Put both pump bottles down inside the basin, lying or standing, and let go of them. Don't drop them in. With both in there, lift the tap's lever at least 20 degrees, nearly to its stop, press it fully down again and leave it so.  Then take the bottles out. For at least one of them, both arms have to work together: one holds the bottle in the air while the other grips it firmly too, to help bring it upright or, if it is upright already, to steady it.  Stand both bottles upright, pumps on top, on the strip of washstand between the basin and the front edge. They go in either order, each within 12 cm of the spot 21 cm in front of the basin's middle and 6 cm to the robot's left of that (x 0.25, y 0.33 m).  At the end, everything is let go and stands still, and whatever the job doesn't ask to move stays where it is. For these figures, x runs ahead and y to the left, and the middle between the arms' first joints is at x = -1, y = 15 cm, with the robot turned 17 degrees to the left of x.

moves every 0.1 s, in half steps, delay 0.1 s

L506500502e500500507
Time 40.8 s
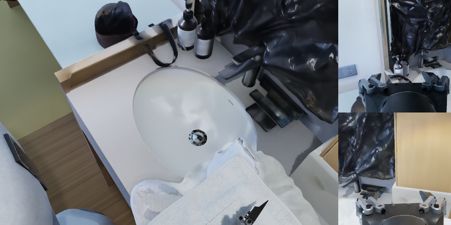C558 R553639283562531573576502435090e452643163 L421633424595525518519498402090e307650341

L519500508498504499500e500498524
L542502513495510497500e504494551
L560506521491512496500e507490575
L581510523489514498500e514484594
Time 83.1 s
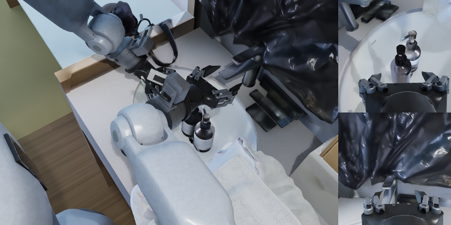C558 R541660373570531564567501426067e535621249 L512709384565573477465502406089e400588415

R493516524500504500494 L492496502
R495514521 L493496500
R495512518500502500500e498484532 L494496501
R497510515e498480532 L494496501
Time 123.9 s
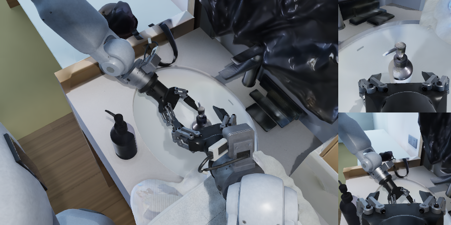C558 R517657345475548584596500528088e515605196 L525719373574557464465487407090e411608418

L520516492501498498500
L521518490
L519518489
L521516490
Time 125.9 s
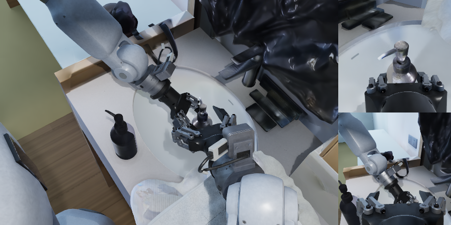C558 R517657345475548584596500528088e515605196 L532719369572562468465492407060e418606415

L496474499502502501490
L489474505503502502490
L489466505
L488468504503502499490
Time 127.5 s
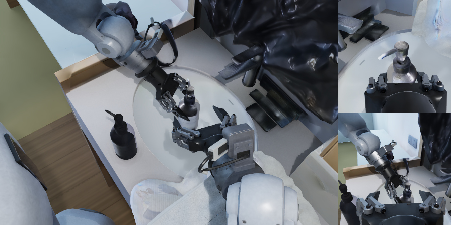C558 R517657345475548584596500528088e515605196 L521701373568566468461496408060e403591415

L485476504
L483472503502504501490
L483472503
L486470507e466494501
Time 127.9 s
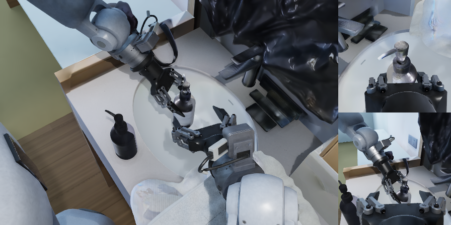C558 R517657345475548584596500528088e515605196 L517697373566568468459497409060e398588415

L484472506503504499490
L485472504
L488476504
L486478503500502500490
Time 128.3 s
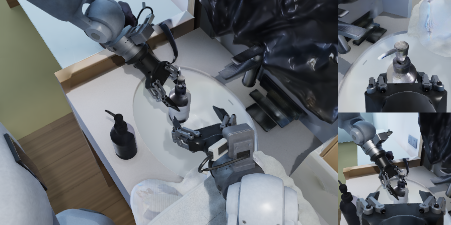C558 R517657345475548584596500528088e515605196 L514692375565568467457497410060e392587415

L486474503502504501490
L486472507
L484472506501502498490
L482474505503504499490
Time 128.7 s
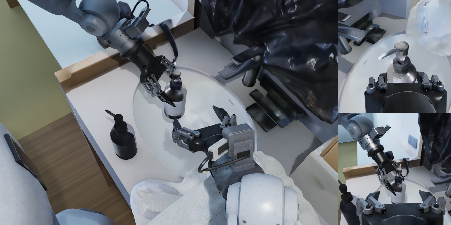C558 R517657345475548584596500528088e515605196 L510688376564569466456498410060e387585414

L485474504
L488476504
L485476504501502498490
L484474506503504499490
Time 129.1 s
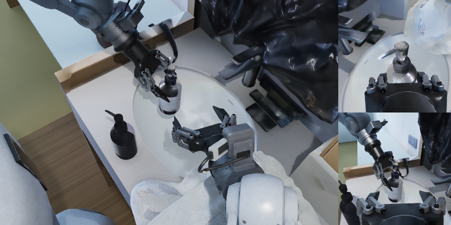C558 R517657345475548584596500528088e515605196 L507684377563570466454499411060e382584413

L489478505
L496486502
L498494499
hold
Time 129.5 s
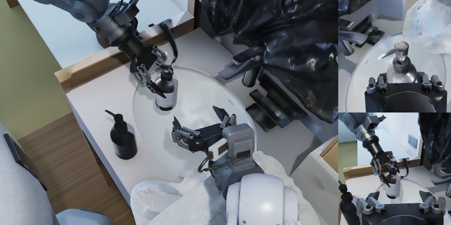C558 R517657345475548584596500528088e515605196 L505681377563570466453499412060e378583413

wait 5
L489500495500502500490
L478500493
L477500492499504502490
L475500490
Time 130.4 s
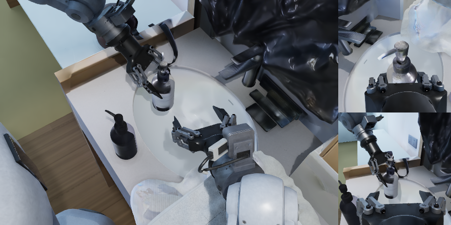C558 R517657345475548584596500528088e515605196 L502681376562570465451499413060e375584413

L473500494500504500490
L471500490
L472500491500504500490
L472500488500506500490
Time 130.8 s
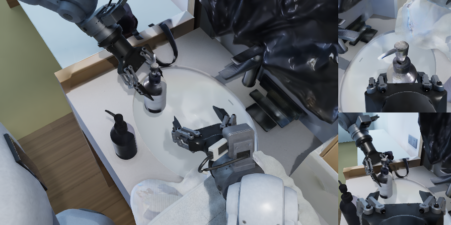C558 R517657345475548584596500528088e515605196 L496681374561570463449500414060e370586412

L472500491
L472500491500504500490
L483500493
L483500493498502499490
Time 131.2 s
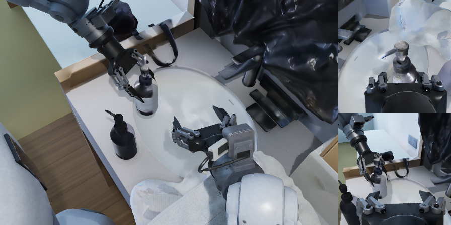C558 R517657345475548584596500528088e515605196 L491681373560570461446500416060e364588412

L476502493500504500490
L471502490
L473500489500504500490
L472500488498506499490
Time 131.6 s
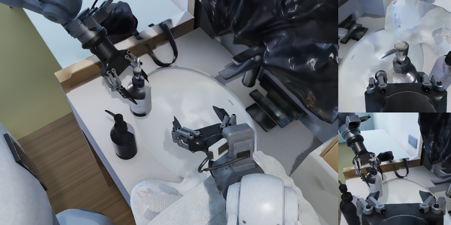C558 R517657345475548584596500528088e515605196 L486681371559570460444500417060e358591411

L472500491
L472500491499504502490
L473498489
L475500490500504500490
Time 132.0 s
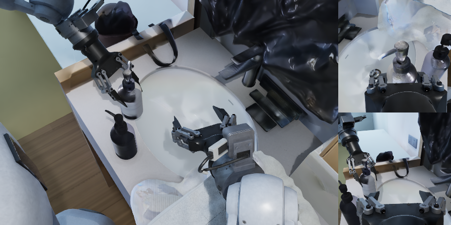C558 R517657345475548584596500528088e515605196 L480681369557570458441499419060e352596410

L475502488
L473506487500504500490
L476504486498506499490
L477504487
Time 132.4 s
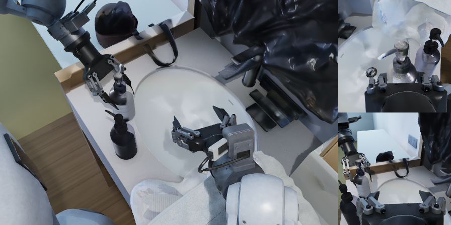C558 R517657345475548584596500528088e515605196 L475682367556570455438500422060e346600408

L480504491500502500490
L481502489e489484491
L482502491500504500490
L489502495
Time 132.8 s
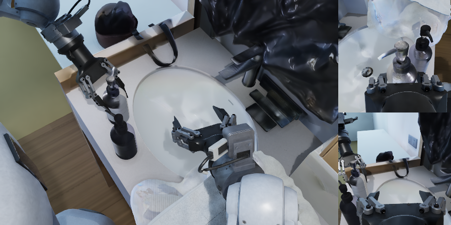C558 R517657345475548584596500528088e515605196 L471682365555570454436500423060e343601406

L491508496
L492510494
L490510493499502502490
L492510494
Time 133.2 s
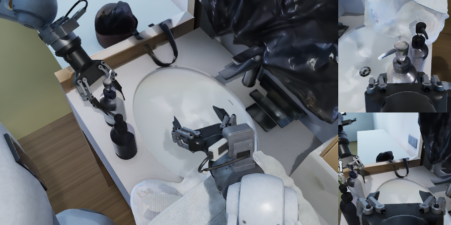C558 R517657345475548584596500528088e515605196 L469684364555570454436500424060e343600406

L493510496
L493508496
L493506496500502500490
L493508496
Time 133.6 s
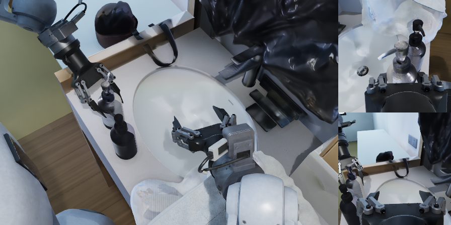C558 R517657345475548584596500528088e515605196 L468685363554570453435499424060e343599405

L493508496
L493508496
L493508496500502500490
L495506497
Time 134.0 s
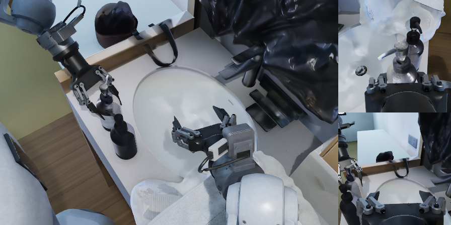C558 R517657345475548584596500528088e515605196 L467687362554570453434500425060e343598405

L497506498
L497508498
L497510498
L497510498
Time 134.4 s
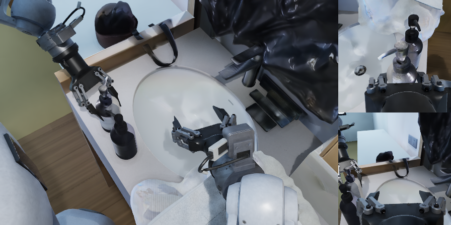C558 R517657345475548584596500528088e515605196 L467688362554570453434500425060e343598405

L497506498
hold
hold
hold
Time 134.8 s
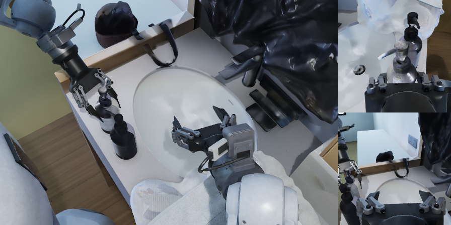C558 R517657345475548584596500528088e515605196 L466689362554570452434499425060e343599405

hold
L500502500500500500531
L501500498500500500531
L500500500500500500527
L500502500502500501509
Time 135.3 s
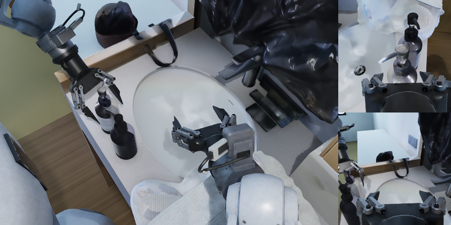C558 R517657345475548584596500528088e515605196 L466688362554569452434500425089e343599405

hold
hold
hold
hold
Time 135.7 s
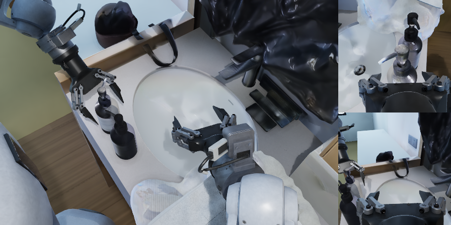C558 R517657345475548584596500528088e515605196 L466689362554570453434500425090e343597405

L493492507
L487484513500502500500
L483482515
L488486514
L488486514500502500500
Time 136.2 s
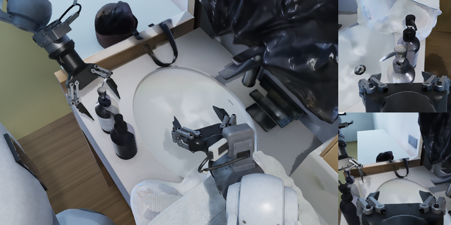C558 R517657345475548584596500528088e515605196 L464685364553570452433500426090e342591402

L486482514
L485480519500502500500
L486480517
L487480520502502501500
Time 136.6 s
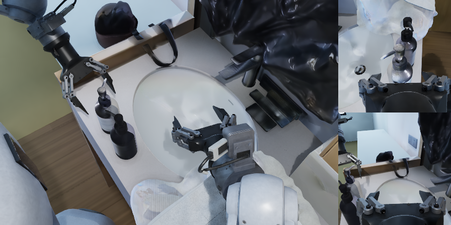C558 R517657345475548584596500528088e515605196 L461682366552569450431500427090e341586399

L484480516
L486478517
L484478516500502500500
L491488513
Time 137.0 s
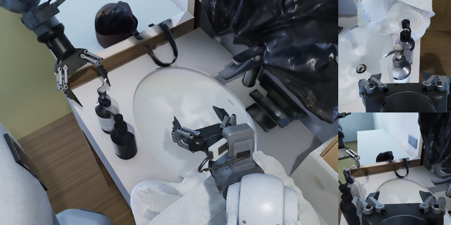C558 R517657345475548584596500528088e515605196 L457677369551570450430500429090e339581395

L493488514
L487482513
L486478517500502500500
L488484514
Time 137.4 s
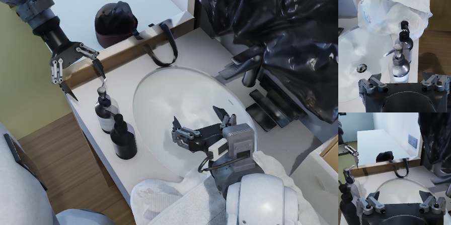C558 R517657345475548584596500528088e515605196 L455674371550570449429499430090e338579392

L498492511
hold
hold
hold
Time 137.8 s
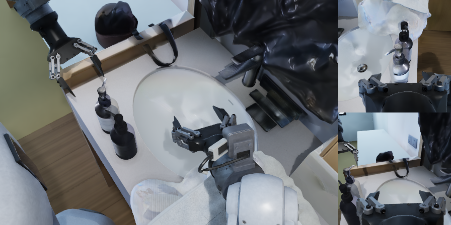C558 R517657345475548584596500528088e515605196 L454673372550570449429500430090e338578391

hold
hold
hold
hold
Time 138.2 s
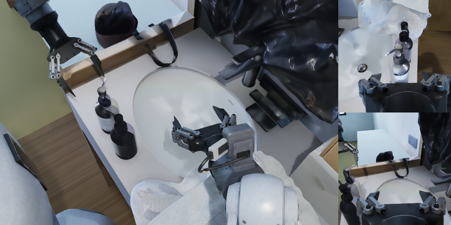C558 R517657345475548584596500528088e515605196 L454673372550570449429500430090e338578391

hold
hold
hold
hold
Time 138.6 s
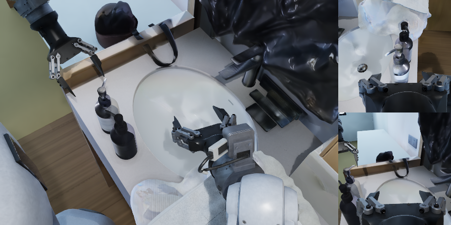C558 R517657345475548584596500528088e515605196 L454673372550570449429500430090e338578391

hold
hold
hold
hold
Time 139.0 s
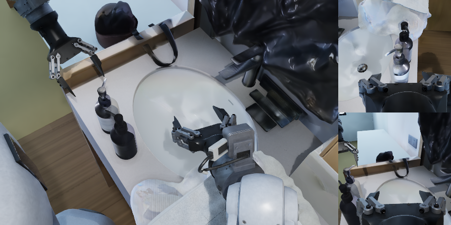C558 R517657345475548584596500528088e515605196 L454673372550570449429500430090e338578391

done
